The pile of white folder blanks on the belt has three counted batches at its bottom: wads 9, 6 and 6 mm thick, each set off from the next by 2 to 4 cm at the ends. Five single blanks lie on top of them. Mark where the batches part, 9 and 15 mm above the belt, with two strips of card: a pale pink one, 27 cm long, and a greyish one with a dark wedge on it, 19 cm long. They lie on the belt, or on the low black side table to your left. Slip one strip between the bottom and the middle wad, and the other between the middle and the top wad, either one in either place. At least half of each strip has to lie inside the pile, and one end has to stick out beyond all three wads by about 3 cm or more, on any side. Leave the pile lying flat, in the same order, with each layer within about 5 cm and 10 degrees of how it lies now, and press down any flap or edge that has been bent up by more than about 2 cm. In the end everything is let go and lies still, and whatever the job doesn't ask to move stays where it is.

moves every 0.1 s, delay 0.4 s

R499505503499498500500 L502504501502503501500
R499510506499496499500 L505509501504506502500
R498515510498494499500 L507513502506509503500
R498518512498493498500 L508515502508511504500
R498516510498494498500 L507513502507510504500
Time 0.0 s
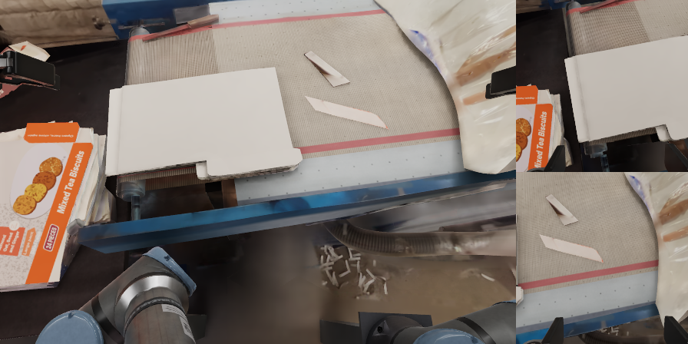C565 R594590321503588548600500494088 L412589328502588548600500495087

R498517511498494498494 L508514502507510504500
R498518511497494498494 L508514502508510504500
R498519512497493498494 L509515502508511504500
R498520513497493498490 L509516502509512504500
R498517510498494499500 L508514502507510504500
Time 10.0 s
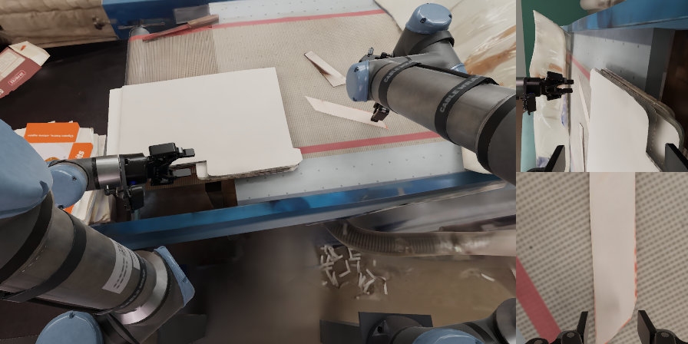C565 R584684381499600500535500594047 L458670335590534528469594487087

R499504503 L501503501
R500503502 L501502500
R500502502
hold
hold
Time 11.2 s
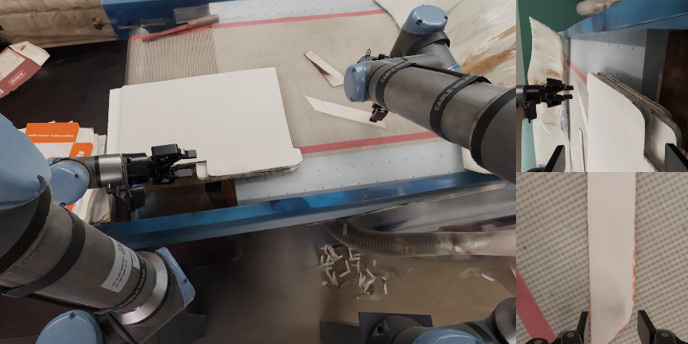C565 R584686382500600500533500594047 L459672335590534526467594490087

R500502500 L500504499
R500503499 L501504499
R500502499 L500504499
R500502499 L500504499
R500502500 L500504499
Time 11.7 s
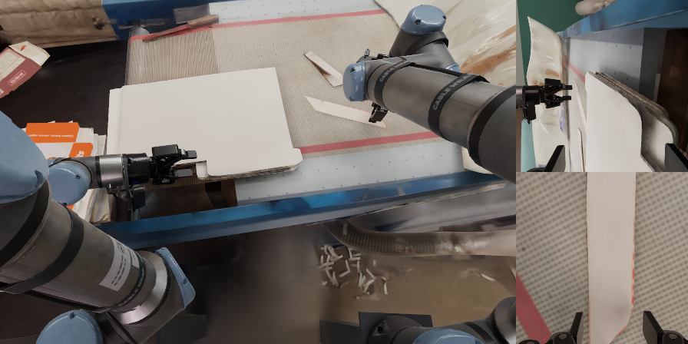C565 R584686382500600500532500595056 L458673335590534526467594490087

R500502500 L501504499
R500502500 L501504499
R499502500 L501504499
R499502500 L500504499
L500504499
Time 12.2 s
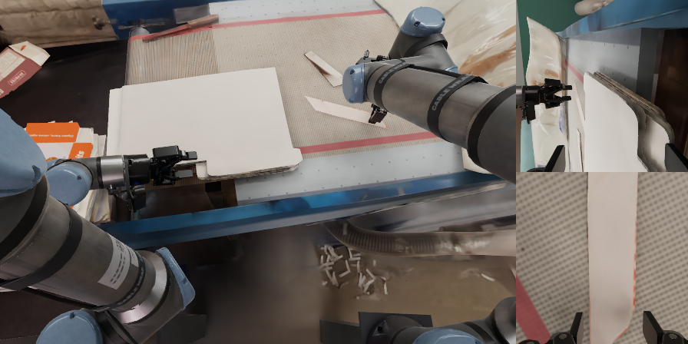C565 R584687382500600500532500595056 L458674335590534526467594490087

R500502500 L500504499
R500502500 L500504499
R500502500 L500504499
R500502500 L500504499
R500502501 L500504499
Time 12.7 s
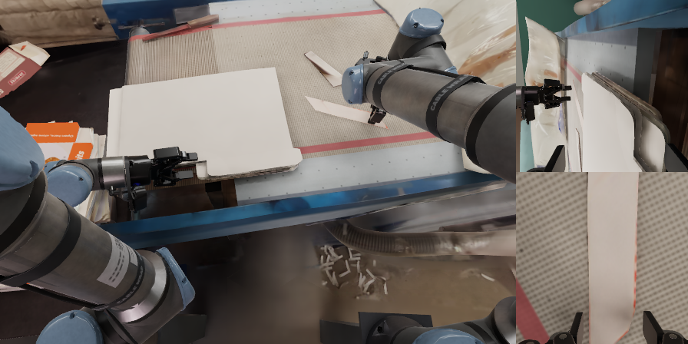C565 R584688382500600500532500595056 L459675335590534526467594490087

R499502501 L500504499
R499502501 L500504499
L500504499
L500504499
L500504499
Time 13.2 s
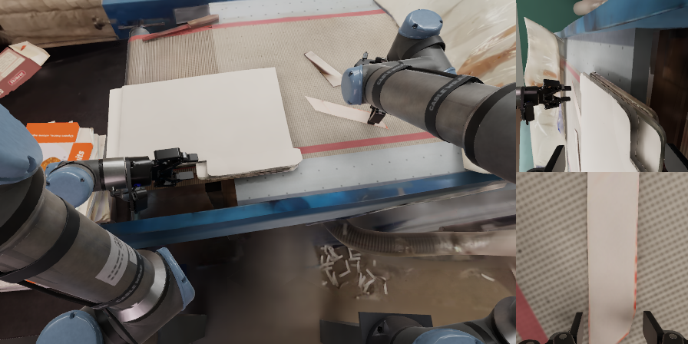C565 R583689382500600500532500595056 L459676335590534526467594490087

L500504499
L500504499
L500504499
L500504499
L500504499
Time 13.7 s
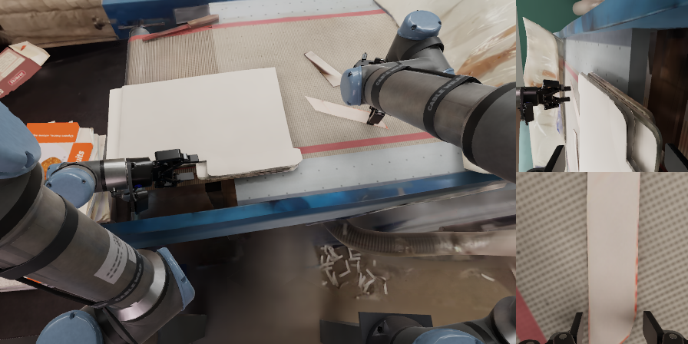C565 R583689382500600500532500595056 L459677335590534526467594490087

L500504499
L501504500
L501504500
L501504500
L502504500
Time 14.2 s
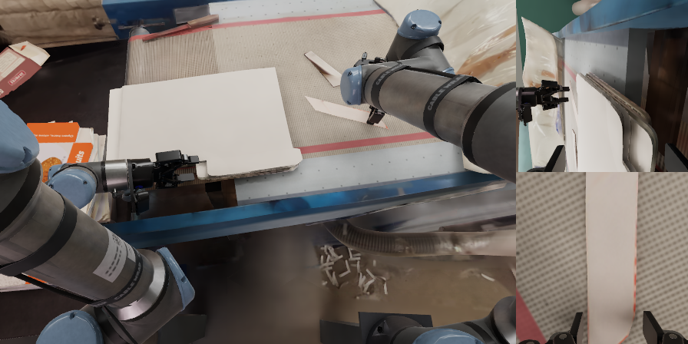C565 R583689382500600500532500595056 L459679335590534526467594490087

L503503499
L503503499
L503503499
L502503499
L503502500
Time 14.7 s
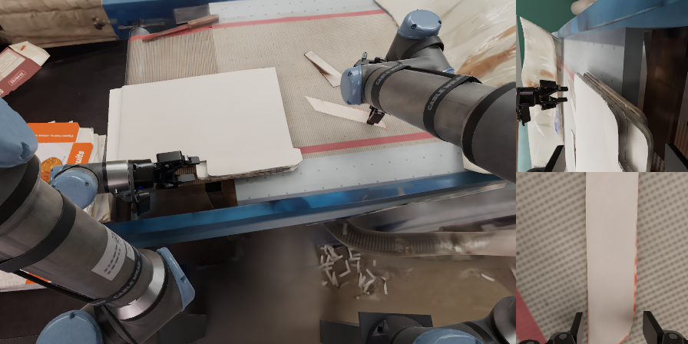C565 R583689382500600500532500595056 L459680335590534526467594490087

L503502500
L504501500
L504501500
L504501500
L504501500
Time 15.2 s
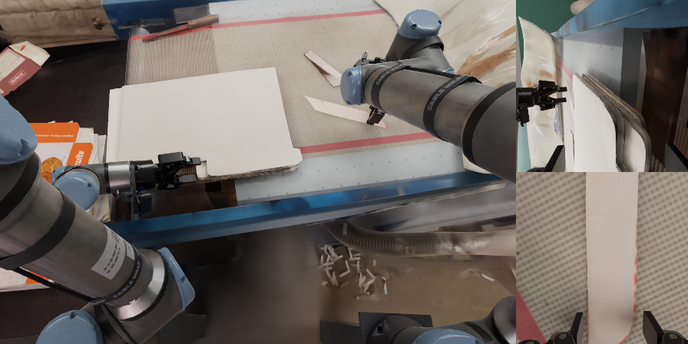C565 R583689382500600500532500595056 L460681335590534526467594490087

L505501500
L504500500
L504500500
L504500500
L505500500
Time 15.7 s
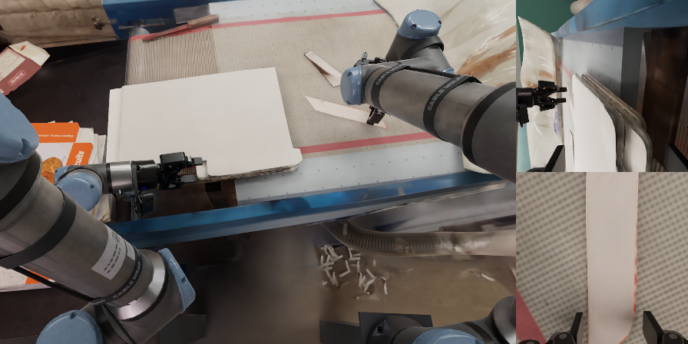C565 R583689382500600500532500595056 L461681335590534526467594490087

L505500500
L505500500
L505500500
L505500500
L504500500
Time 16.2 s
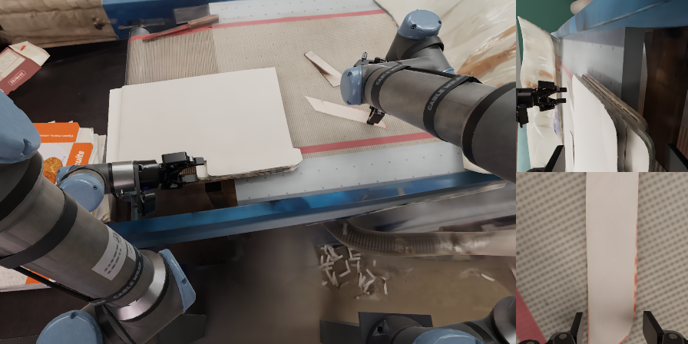C565 R583689382500600500532500595056 L462681335590534526467594490087

L504500500
L504500500
L504500500
L505500500
L505500500
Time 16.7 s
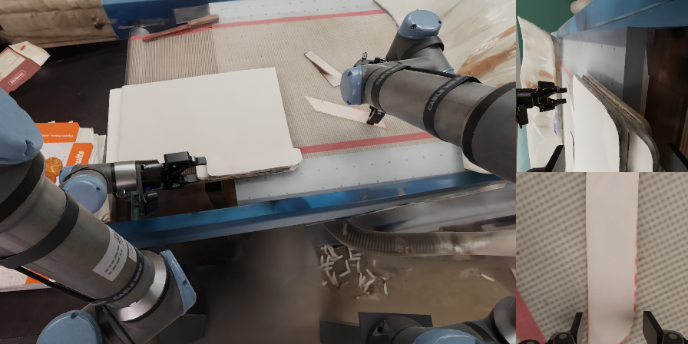C565 R583689382500600500532500595056 L463681335590534526467594490087

L505500500
L505501500
L504501500
L504500500
L504499500
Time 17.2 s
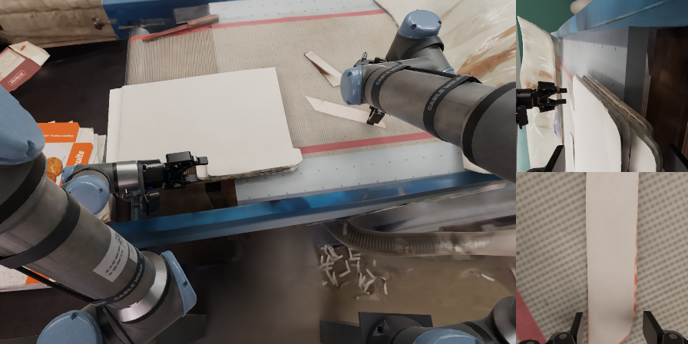C565 R583689382500600500532500595056 L464681336590534526467594490087

L504498500
L504497500
L503497499
L502496499
L501496499
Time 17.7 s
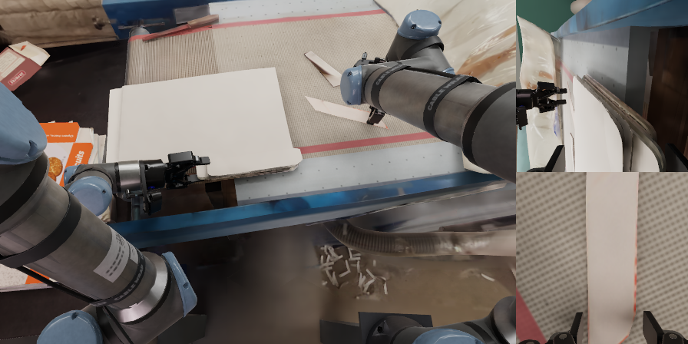C565 R583689382500600500532500595056 L465681336590534526467594490087

L501496500
L501496500
L501496500
L500495500
L500495500
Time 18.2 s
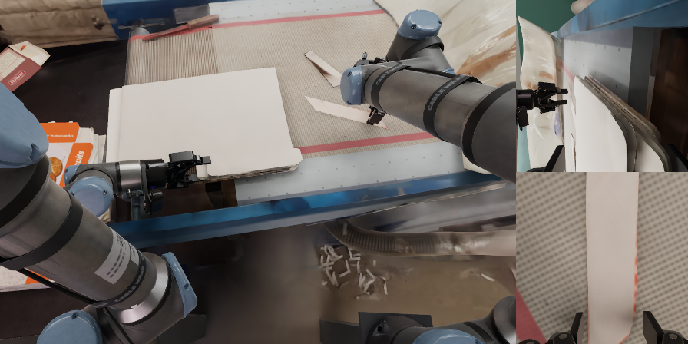C565 R583689382500600500532500595056 L466681336590534526467594490087

L500495500
L500495500
L500495500
L500495500
L499495500501500499500
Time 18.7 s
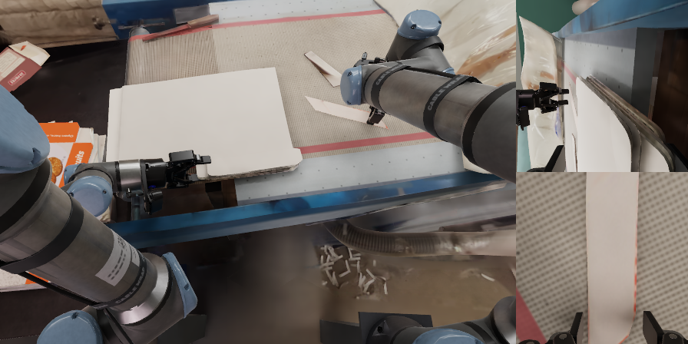C565 R583689382500600500532500595056 L466680336590534526467594490087

L499495500
L499495501
L499495501
L499494501501499498500
L498494501
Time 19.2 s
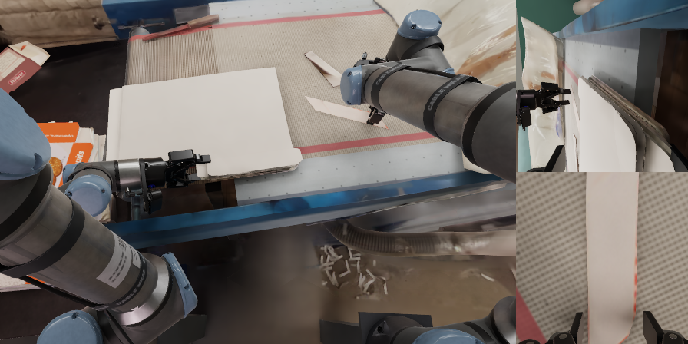C565 R583689382500600500532500595056 L466679335591534525468594490087

L498494501
L498495501
L498495501501500498500
L499496500
L499496500
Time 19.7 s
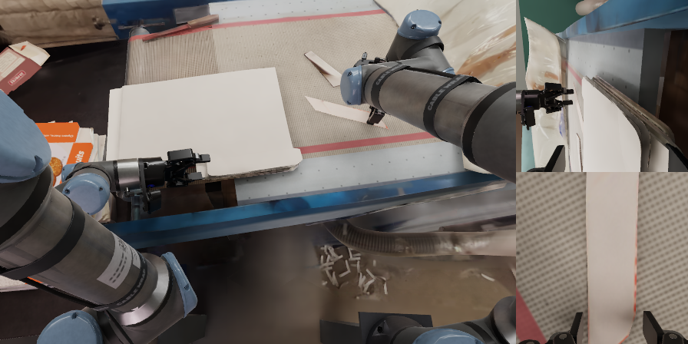C565 R583689382500600500532500595056 L466677336591532526469595491087

L499496500
L499495501
L498495501500499498500
L498494501
L498495501
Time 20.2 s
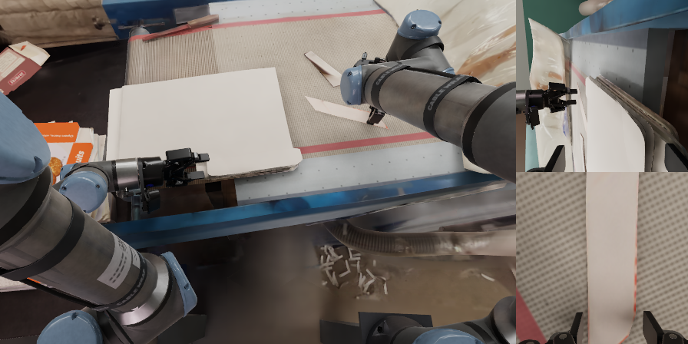C565 R583689382500600500532500595056 L466676335592531526470595491087

L498495501501499498500
L499495501
L499495501
L499494500501500498500
L499495500
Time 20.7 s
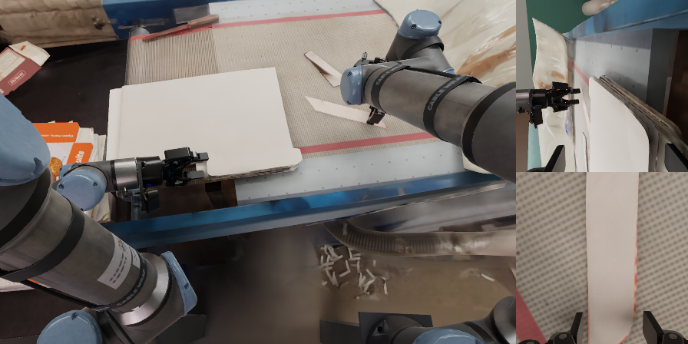C565 R583689382500600500532500595056 L466675336592530526472596491087

L498495500
L498495501
L498495501
L498495501500499498500
L499495501
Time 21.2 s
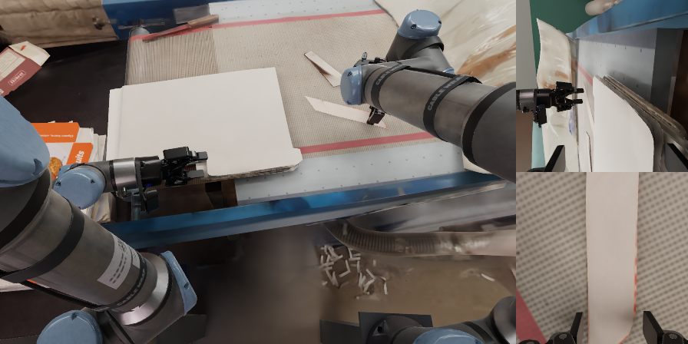C565 R583689382500600500532500595056 L466674335592528526473596492087

L499495501
L499495501501500498500
L499495501
L498495501
L498495500501500498500
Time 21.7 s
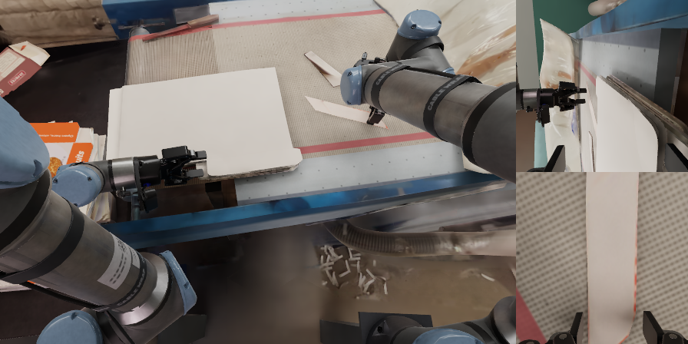C565 R583689382500600500532500595056 L465673336593526526475596492087

L498496500
L498496500
L499496501
L499495501500499499500
L499495501
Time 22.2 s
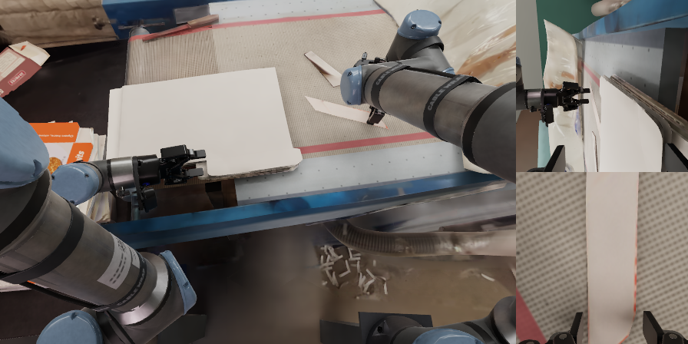C565 R583689382500600500532500595056 L465671336593525526476597493087

L499495501501499498500
L498495501
L498495501
L498495500
L498495500500500498500
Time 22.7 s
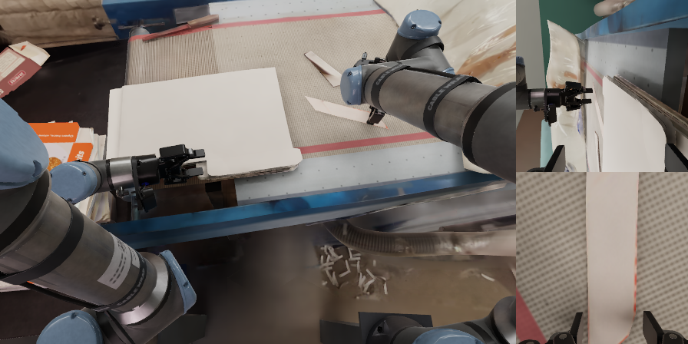C565 R583689382500600500532500595056 L465670336594524526477597493087

L498494500
L499495501
L499497501
L499498501
hold
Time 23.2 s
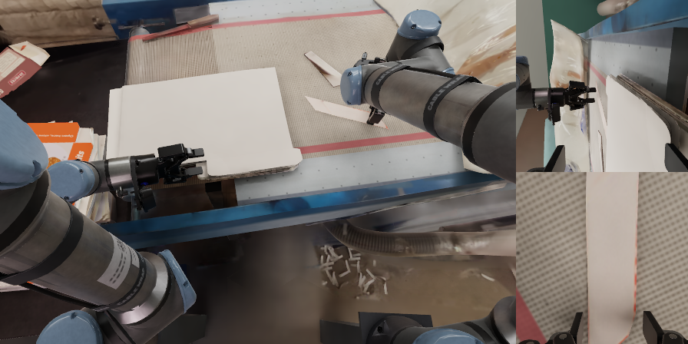C565 R583689382500600500532500595056 L465669336594522526479598494087

hold
hold
L488481504501500499500
L477463509
L473465511501501499500
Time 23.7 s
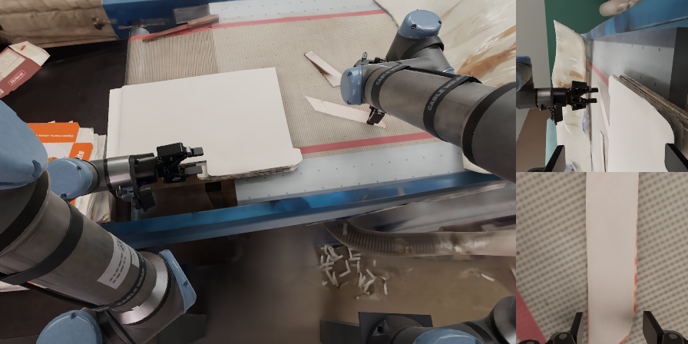C565 R583689382500600500532500595056 L465668336594521526480598494087

L473472512501502499500
L475483512500503499500
L477491512500504499500
L478496512500504499500
L479499512500504499500
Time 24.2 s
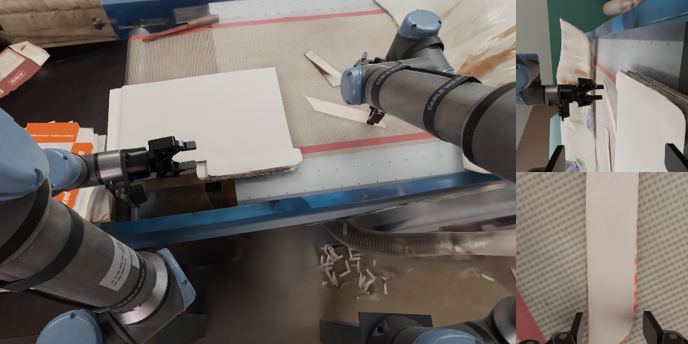C565 R583689382500600500532500595056 L460661338594520526481598495087

L479500512500504499500
L480501512500504499500
L480502512500504499500
L480502512500504499500
L480502512500504499500
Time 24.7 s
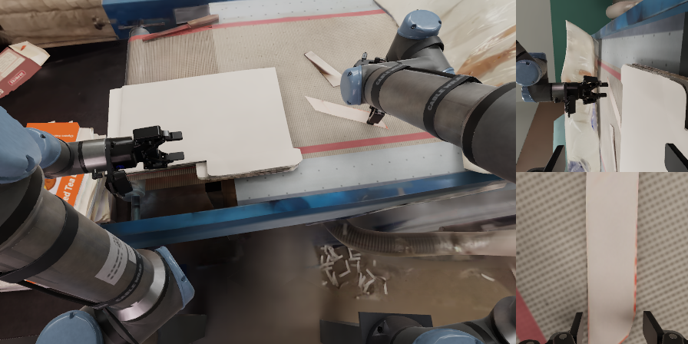C565 R583689382500600500532500595056 L453659342595519523481598496087

L479502512500504499500
L479502512500504499500
L479502512500504499500
L479502512500503499500
L480502512499503499500
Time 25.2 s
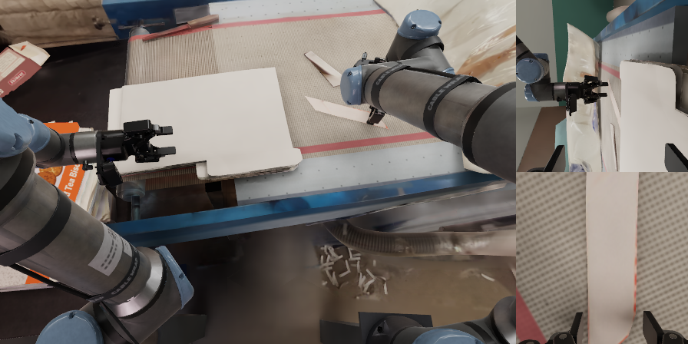C565 R583689382500600500532500595056 L447659346596518519482598497087

L480502512499503499500
L480503512499504499500
L479503512500504499500
L479503512500504499500
L479503512500504499500
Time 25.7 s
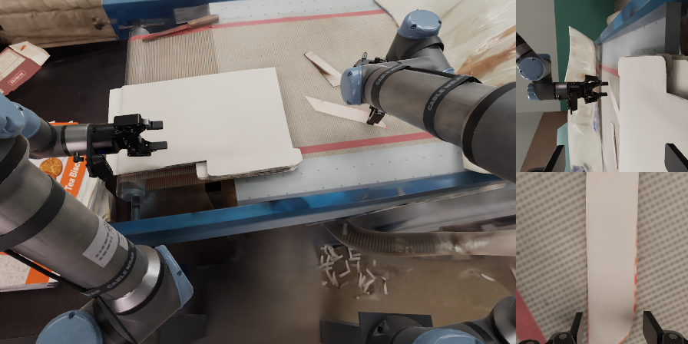C565 R583689382500600500532500595056 L441659350597517516483599497087

L479502512500504499500
L479502512500504499500
L480502512500504499500
L480502512500504499500
L480503512500503499500
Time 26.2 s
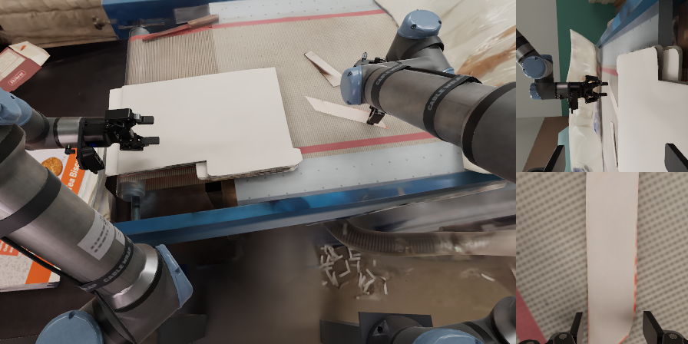C565 R583689382500600500532500595056 L434660354598516512484599498087

L480503512500503499500
L479503512500503499500
L479503512500504499500
L479502512500504499500
L479502512499504499500
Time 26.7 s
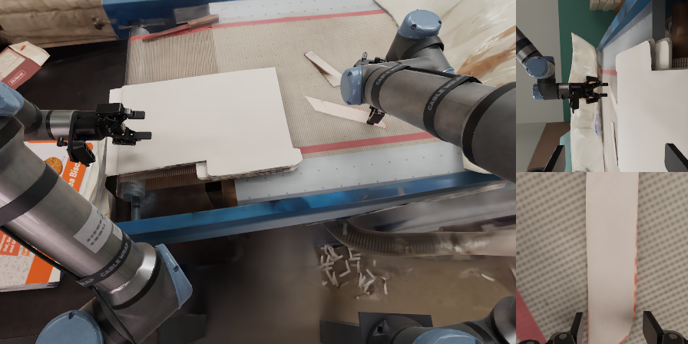C565 R583689382500600500532500595056 L428660357598515508485599499087

L480502512499504499500
L480503512499504499500
L480503512500504499500
L479503512500504499500
L479503512500504499500
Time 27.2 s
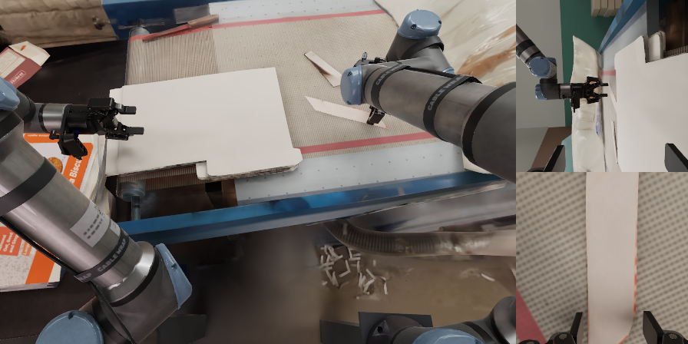C565 R583689382500600500532500595056 L422660361599514505486599499087

L479503512500504499500
L479503512500504499500
L479503512500504499500
L480503511500503499500
L480503511500503499500
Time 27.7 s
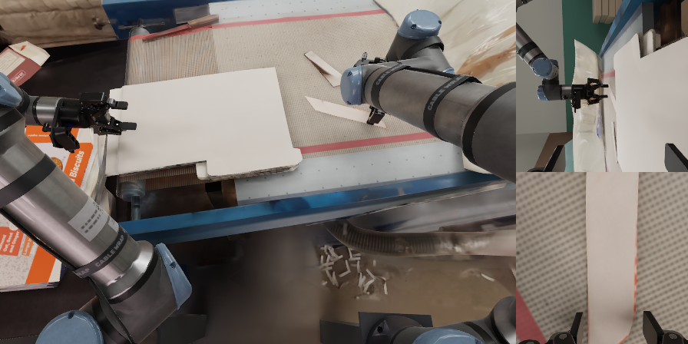C565 R583689382500600500532500595056 L416661365599514501486599500087

L480503512500503499500
L479503512500504499500
L479503512500504499500
L479503512500504499500
L479503512499504499500
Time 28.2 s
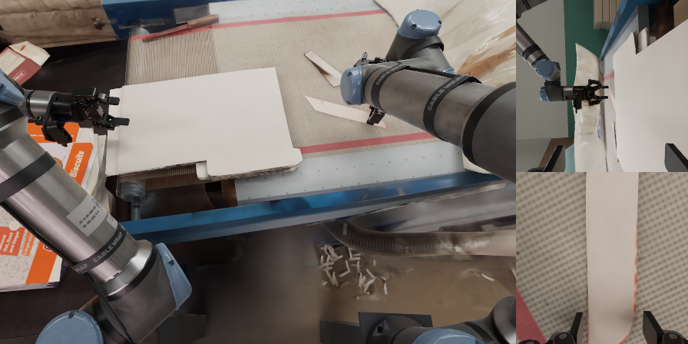C565 R583689382500600500532500595056 L410661369599513497487599500087

L479503512499504499500
L480503512499504499500
L480503512500504499500
L480503512500504499500
L480503512500504499500
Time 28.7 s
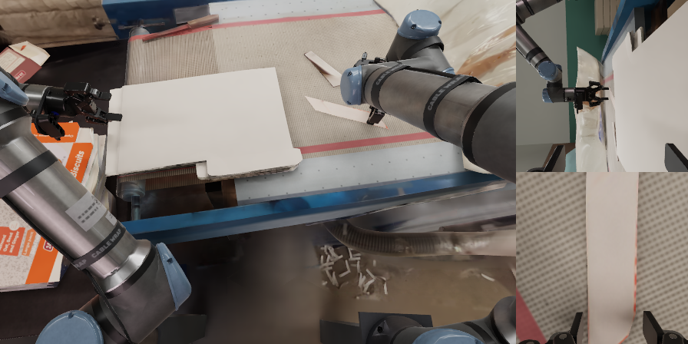C565 R583689382500600500532500595056 L404661373599512493488599501087

L479503512500504499500
L479503512500504499500
L479503512500504499500
L479503512500504499500
L480503511500503499500
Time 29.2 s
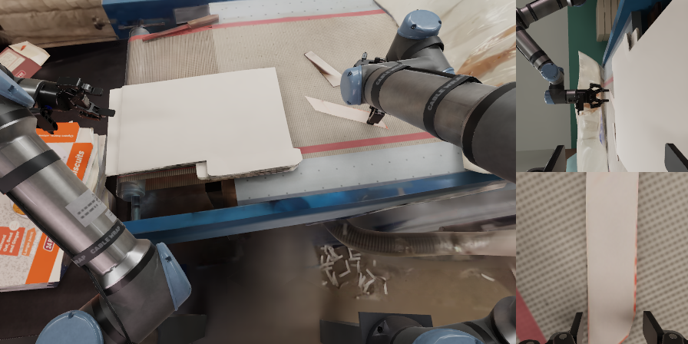C565 R583689382500600500532500595056 L397662377599511489489599501087

L481504511500503499500
L481505511500504499500
L480506512500504499500
L480507512499504499500
L480507512499504499500
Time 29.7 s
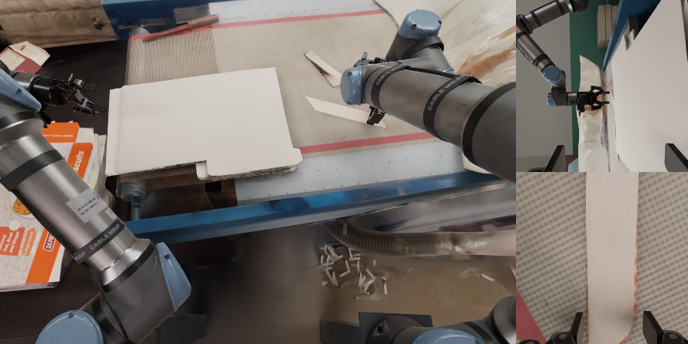C565 R583689382500600500532500595056 L391662381598510486490599502087

L480508512499505499500
L480508512500505499500
L483507511500504499500
L487511509500503499500
L491515506
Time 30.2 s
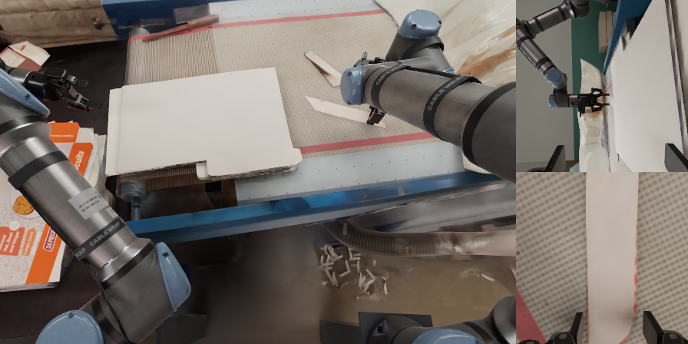C565 R583689382500600500532500595056 L385663385598509482491600502087

L495519504
L497520503
L498520503
L498519503
L499516502
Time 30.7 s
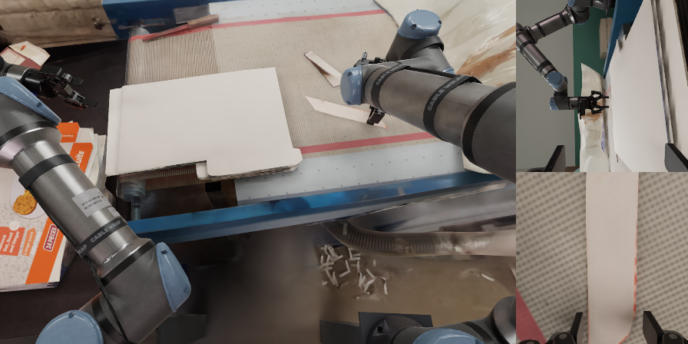C565 R583689382500600500532500595056 L380666388597508479492600502087

L500515501
L501514501
L502514500
L502513500
L502512500
